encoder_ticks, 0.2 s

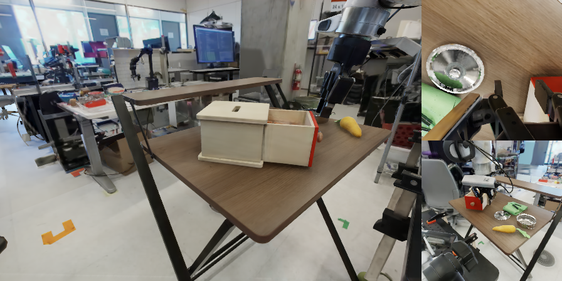R joints 29 23 -26 -134 46 160 -68, 539 8 91, 16 11 -98, -52 86 1, 43. Camera 352 560 229, 69 -61 -38, -67 -74 -3
2379,2310,1757,521,2570,3868,1279,43

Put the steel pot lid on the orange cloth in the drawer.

2411,2411,1671,658,2424,3728,1420,36
